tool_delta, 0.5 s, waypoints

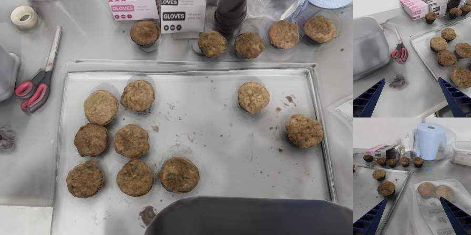R 450 532 89, -33 29 90, 94 4 33, 103. L -375 530 118, 36 59 73, 90 -1 -43, 103. Camera 698, 0 95 32, 100 0 0

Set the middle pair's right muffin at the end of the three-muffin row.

L500512515493503500500
